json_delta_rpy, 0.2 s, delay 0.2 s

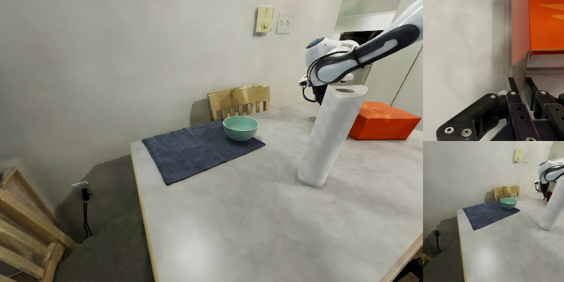R 713 -291 61, -12 -46 -88, -87 48 -13, 15. Camera 257 599 373, 77 -39 -51, -47 -88 -2

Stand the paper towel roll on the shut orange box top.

{"arm": {"position": {"x": -0.1, "y": 19.3, "z": 29.4}, "rotation": {"roll": 0.1, "pitch": -0.2, "yaw": 0.0}, "grip": 0.71}}
